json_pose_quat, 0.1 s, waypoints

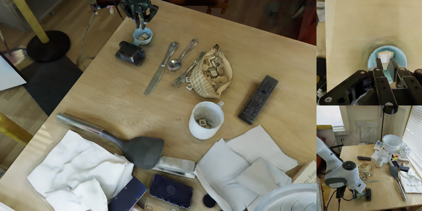R 348 -65 64, -5 2 -100, 32 95 0, 17. Camera 961 -1 596, -47 0 -88, 0 100 0
{"arm": {"position": [0.348, -0.065, 0.064], "rotation": [0.027, -0.163, -0.986, -0.004], "gripper": 0.017}}

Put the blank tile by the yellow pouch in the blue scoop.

{"arm": {"position": [0.368, -0.075, 0.056], "rotation": [-0.002, -0.166, -0.986, 0.001], "gripper": 0.000}}
